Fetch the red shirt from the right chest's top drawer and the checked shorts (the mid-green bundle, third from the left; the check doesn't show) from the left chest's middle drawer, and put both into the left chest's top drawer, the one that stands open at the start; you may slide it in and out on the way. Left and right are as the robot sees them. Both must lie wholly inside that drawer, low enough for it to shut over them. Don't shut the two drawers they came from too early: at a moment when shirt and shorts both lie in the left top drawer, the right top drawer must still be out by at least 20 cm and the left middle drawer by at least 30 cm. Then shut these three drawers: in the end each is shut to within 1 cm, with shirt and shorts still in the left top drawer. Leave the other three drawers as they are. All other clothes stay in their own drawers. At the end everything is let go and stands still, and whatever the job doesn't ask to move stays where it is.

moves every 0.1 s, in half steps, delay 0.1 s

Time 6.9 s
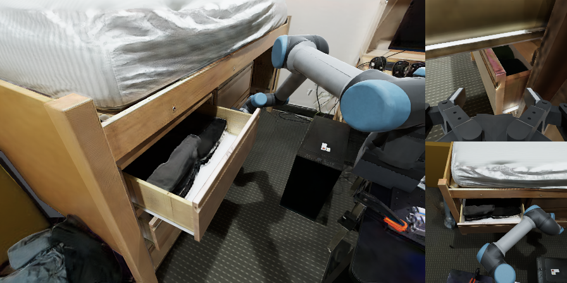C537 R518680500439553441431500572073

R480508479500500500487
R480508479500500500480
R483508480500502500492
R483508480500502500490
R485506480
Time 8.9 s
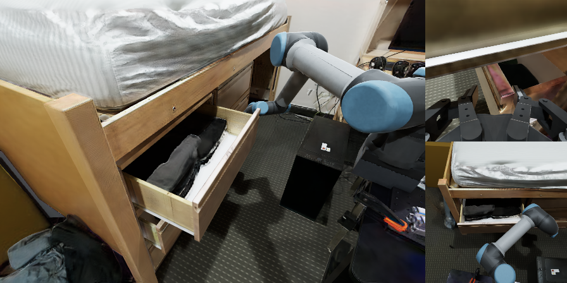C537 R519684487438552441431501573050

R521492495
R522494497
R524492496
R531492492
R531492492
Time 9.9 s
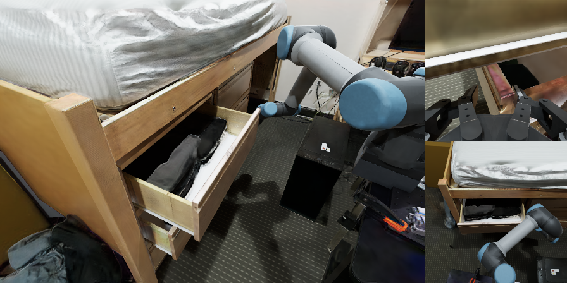C537 R530684481438552441431501573050

R524492496
R532492494
R532492494
R534492493
R534492493
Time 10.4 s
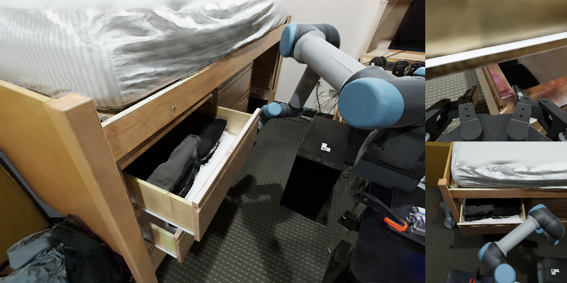C537 R536684478438552441431501573050

R534492493
R523492499
R523492499
R525492498
R532492494
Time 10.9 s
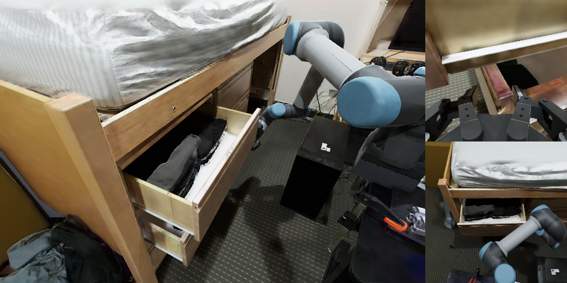C537 R541684475438552441431501573050

R532492494
R532494494
R534494493
R534494493
R522492497
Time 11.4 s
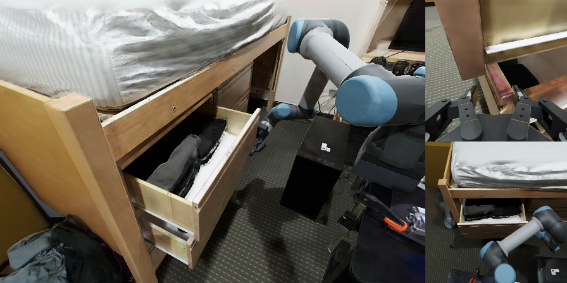C537 R549684472438552441431501573050

R522492497
R524492496
R534492493
R534494493
R534494493
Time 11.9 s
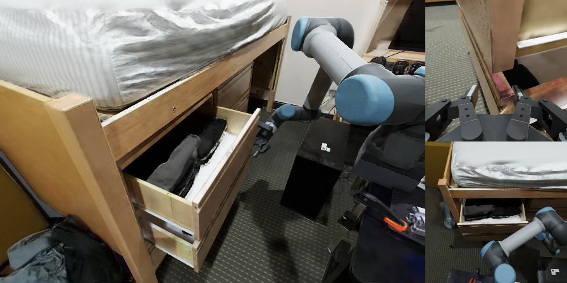C537 R554684469438552441431501573050

R532494494
R534492493
R523492499
R522494497
R524494496
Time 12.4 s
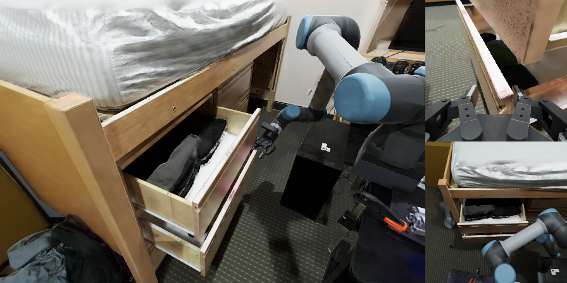C537 R559684466438552441431501573050

R534494493
R534492493
R534494493
R534494493
R534494493
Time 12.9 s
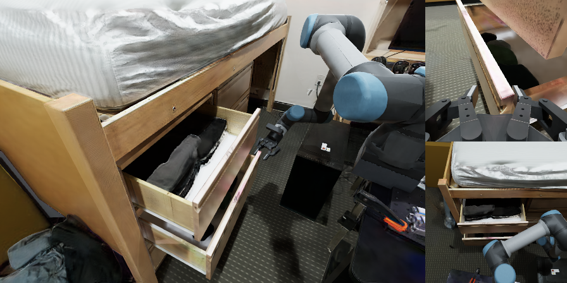C537 R566684463438552441431501573050

R522494497
R522494497
R526494496
R534494493
R534494493
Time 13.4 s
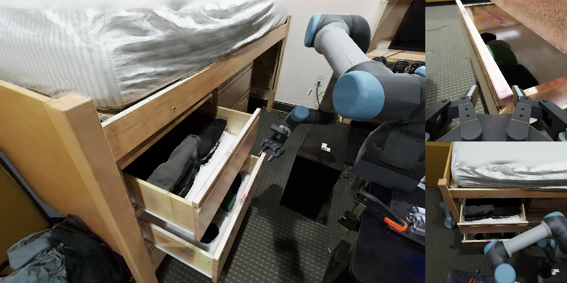C537 R572684460438552441431501573050

R534494493
R533494491
R533494491
R522494497
R522494497
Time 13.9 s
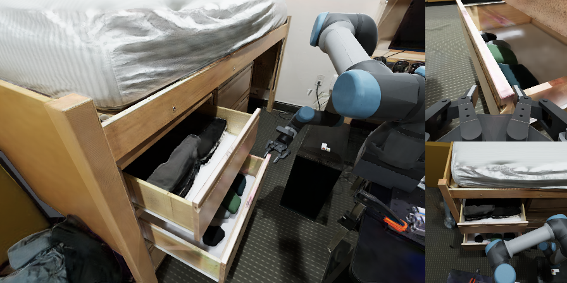C537 R578684457438552441431501573050

R522494497
R528494495
R525494498
R523494499
R519494500
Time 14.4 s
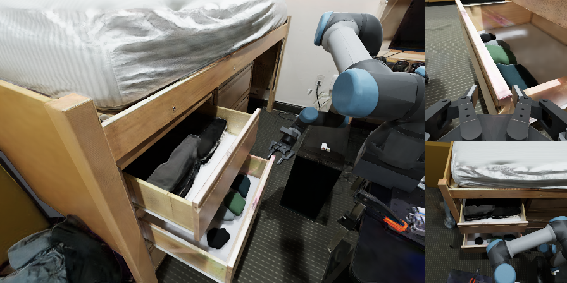C537 R582684455438552441431501573050

R516494499
R515494501
R513494502
R510496505
R513480525
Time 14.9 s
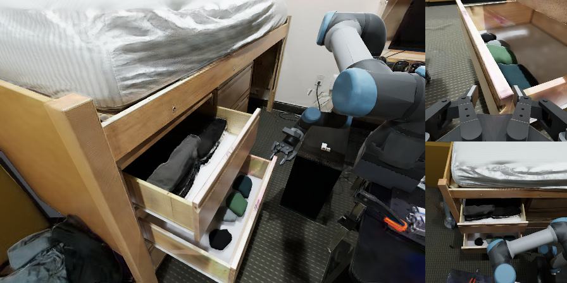C537 R585684454438552441431501573050

R518466549
R522454566
R523454568
R515468546
R510482524
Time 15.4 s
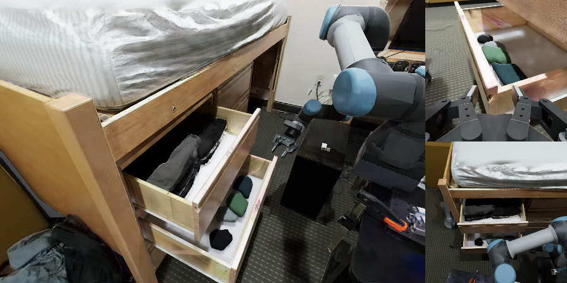C537 R588677464438552441431501573050

R504494507
R504494507
R504494505
R504494505
R502496506
R501498504
hold
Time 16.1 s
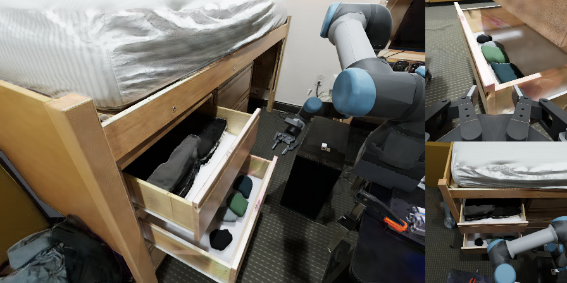C537 R588676466438553442431500573050

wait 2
R484478535512510504500
R466458568523522507500
R454440596533530510500
R454440596533530510500
R454440596534530512500
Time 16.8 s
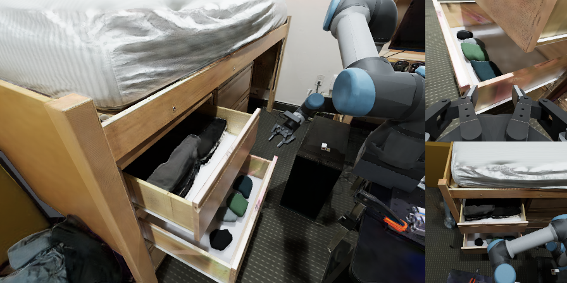C537 R582667480428558461443484581050

R452440594531530511500
R449440593534528512500
R448438589534526512500
R443440580536522513500
R439440575539520514500
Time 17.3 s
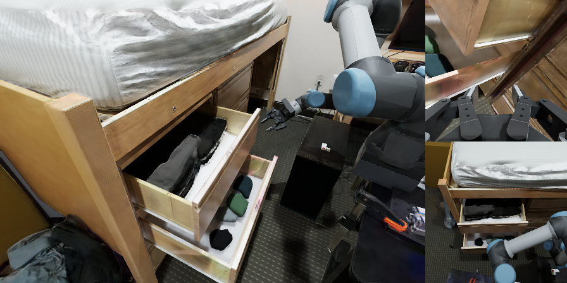C537 R572655499418557491462459583050

R432444567541514514500
R429448560541510514500
R428452549541506514505
R427454548541506514505
R427456546541506514507
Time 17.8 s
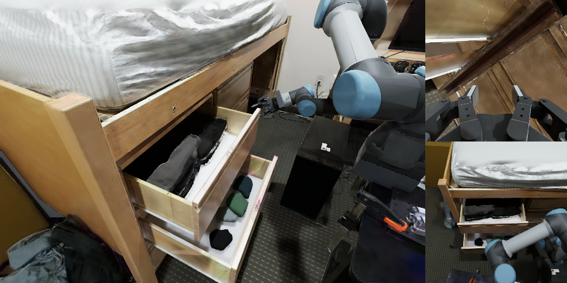C537 R558642515413547517476430568052

R427456548541506514500
R429456545541504514500
R429456545541504514500
R427456546541504514500
R427458548542506513500
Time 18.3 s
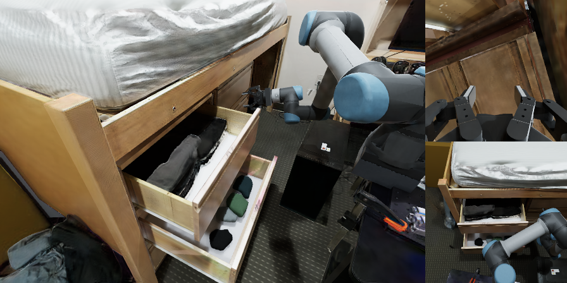C537 R542629527410529534486410541057

R429458545542504513505
R429458545541504514505
R429458545540504512507
R429458547540506512500
R454478526526504508500
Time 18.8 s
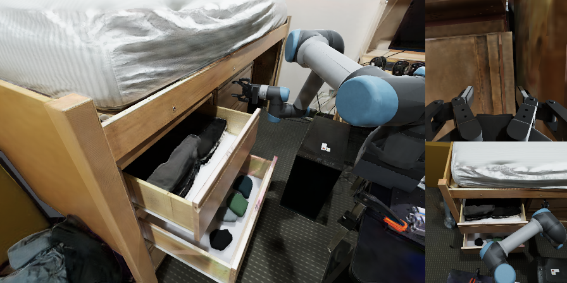C537 R525616540410504544498400504064

R479498507510500505500
R498512494
R498512494
R499512496
R499512496
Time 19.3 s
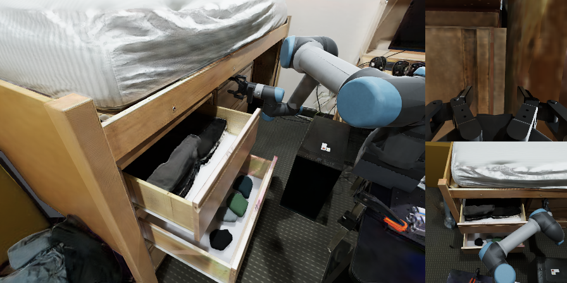C537 R523615541410500544500400499064

R499508496
R499504496
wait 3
R492502503
R485502507
R480502511
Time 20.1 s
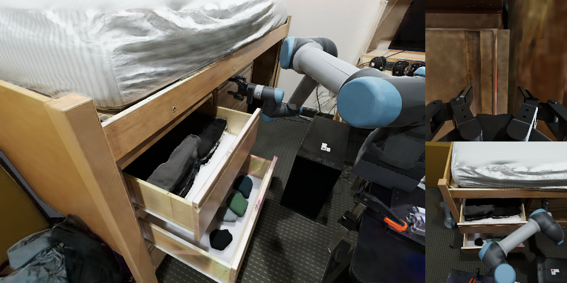C537 R521616541410500544500400500064

R487500506
R489500506
R489500506
R486500509
R487500506
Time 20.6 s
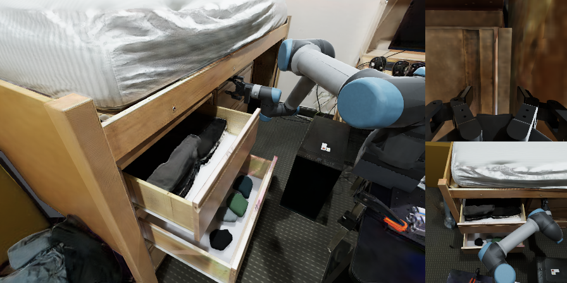C537 R518616543410500544500400500064

R491500505
R493500504
R493500504
R493500504
R493494504
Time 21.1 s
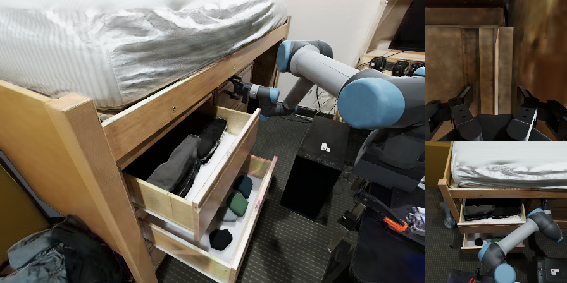C537 R517616544410500544500400500064

R495488504
R496482501
R498478501
R499478503
R499478503
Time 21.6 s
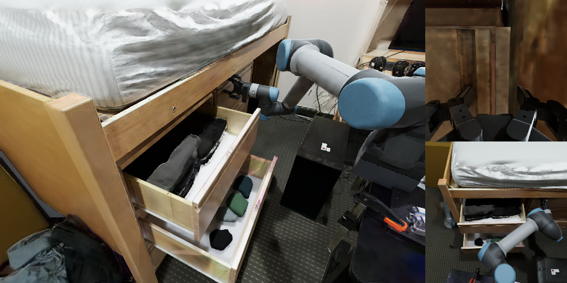C537 R516615544410500544500400501064

R499482504
R499484503
R499488504
R499488503
R499488504
R499490504
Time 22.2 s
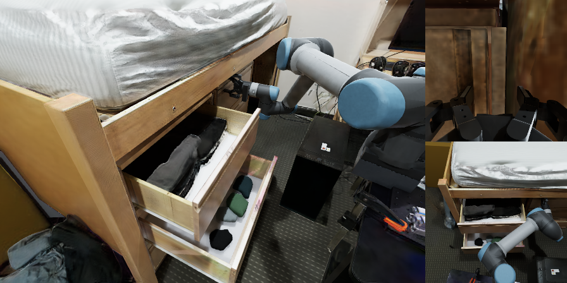C537 R516614544410500544500400500064

R501492504
R501494502
R501494502
R501494502
R501494502
R503494501
R504494501
R508494497
R511494496
R517494494
R518494492
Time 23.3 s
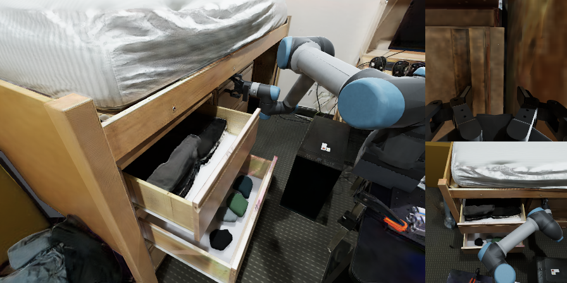C537 R517613543410500544500400501064

R522494490
R524496490
R528496489
R529496486
R529496486
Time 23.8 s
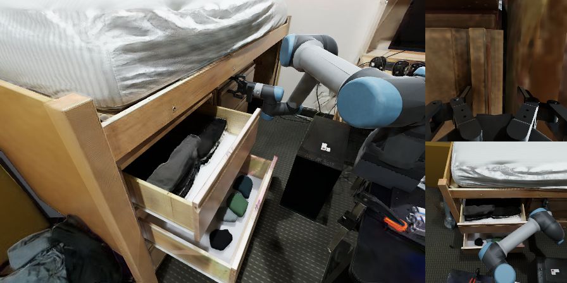C537 R522613541410500544500400500064

R530496488
R530496488
R530496488
R528498489
R528498489
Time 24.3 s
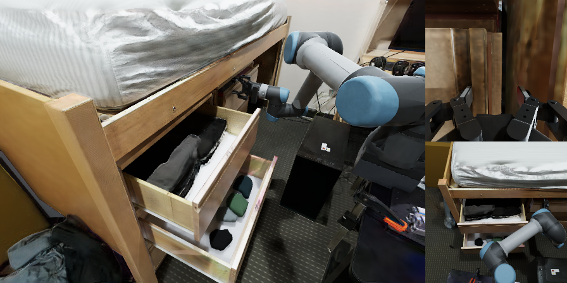C537 R529613537410500544500400500064

R526498489
R524498490
R519498494
R515498495
R511504496
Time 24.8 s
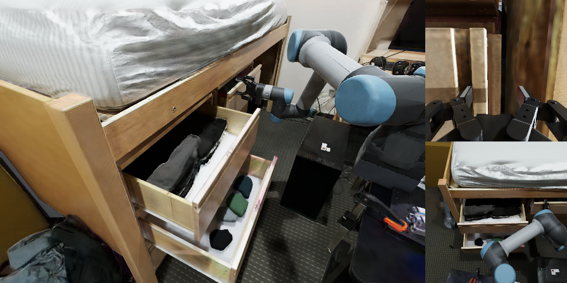C537 R533613535410500544500400500064

R509512497
R513514496496502495500
R519516494492502490500
R511522496486502477509
R499528503483500468509
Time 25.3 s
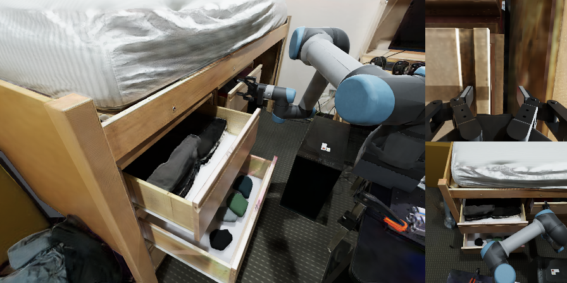C537 R536615534411506545494400503064

R487532506480500460515
R485530505480498458507
R484530503480500458511
R484530503478500459505
R484532503478500461506
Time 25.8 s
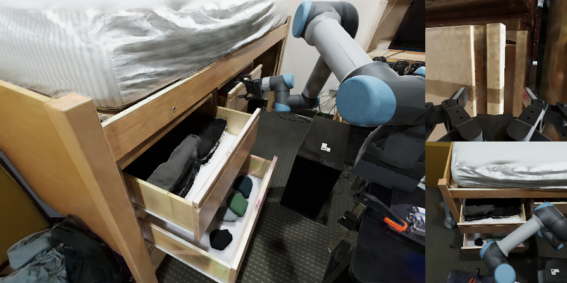C537 R533620536417537542466407516081

R484532501478498461500
R487534498480498460500
R491536497478500461500
R500538494482500464500
R506538492483500468500
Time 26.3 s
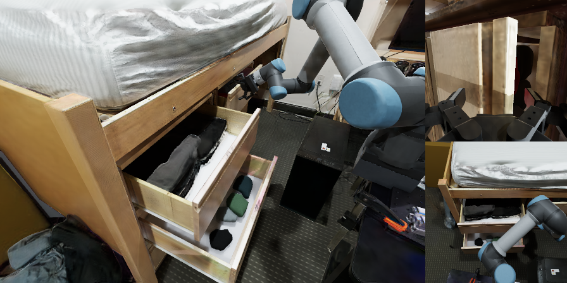C537 R531626538435569533438427531085

R513530487489498479500
R514522485492500488500
R518514484
R518512485
R523510486
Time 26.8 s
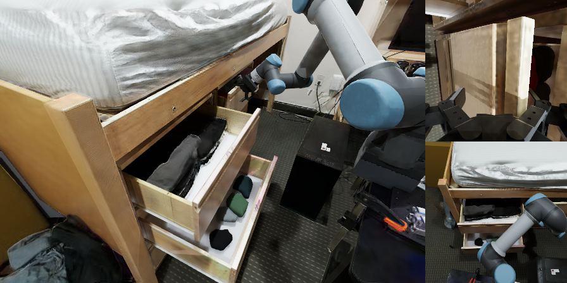C537 R533629536442576529432435534085

R522508484
R528508482
R532508481
R533510480
R533510478
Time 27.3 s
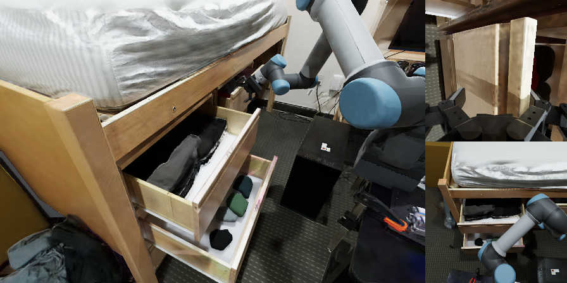C537 R539629533442576529432435534085

R533510478
R535510478
R533510480
R526510483
R524510484
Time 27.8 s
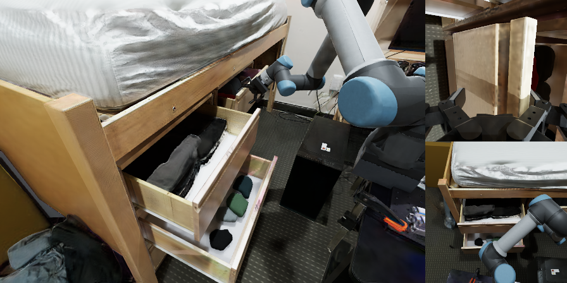C537 R546629530442576529432435534085

R528510482
R533510480
R533510478
R533510478
R533510478
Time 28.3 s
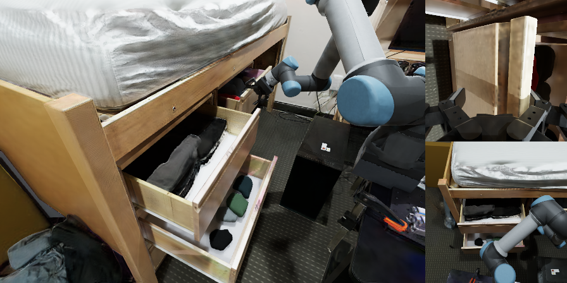C537 R552629527442576529432435534085

R533510478
R524510484
R526510483
R526508483
R533508478
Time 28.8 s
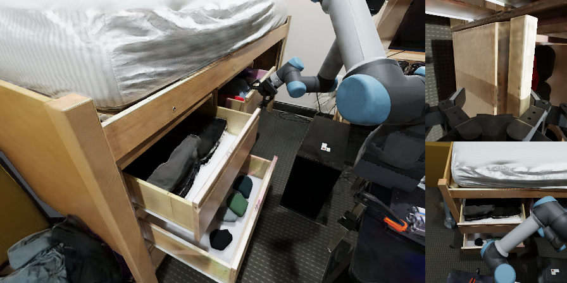C537 R557629524442576529432435534085

R531508479
R533508478
R531508479
R533508478
R524508484
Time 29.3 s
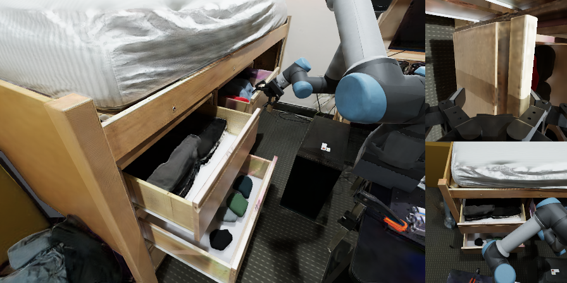C537 R564629521442576529432435534085

R524508484
R523508482
R530508477
R531508479
R531508479
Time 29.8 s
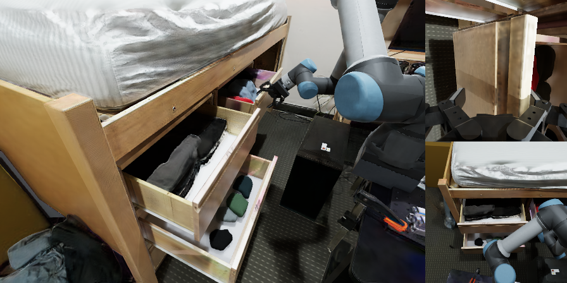C537 R569629518443576529431435534085

R531508479
R531508479
R523508482
R523508482
R525508481
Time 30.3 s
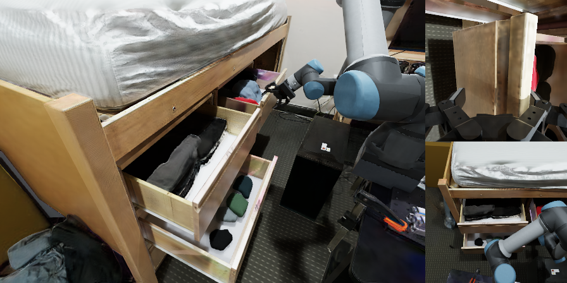C537 R576629515443576529431435534085

R531508479
R531508479
R530508477
R530508477
R530508477
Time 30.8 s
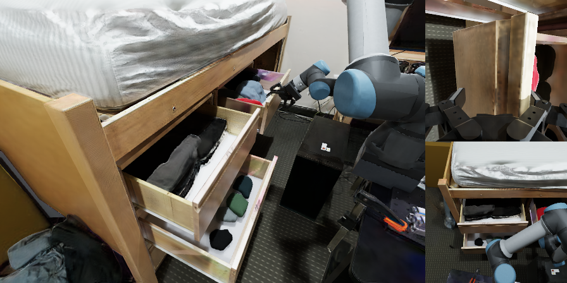C537 R582629512443576529431435534085

R521508482
R520506483
R520506483
R521506482
R520508483
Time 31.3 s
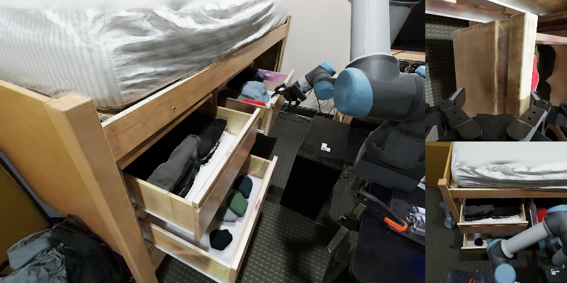C537 R588629509443576529431436534085

R515508487
R513508487
R507506489
R504506488
R501488491492500488500
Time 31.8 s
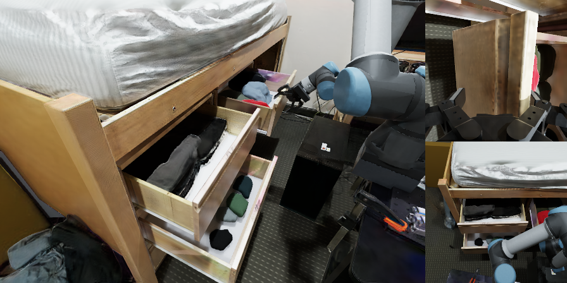C537 R590629508443577529431436534085

R499472492485500475500
R496458495480500467500
R494458496480500467500
R489454504480500467500
R484452508480500467500
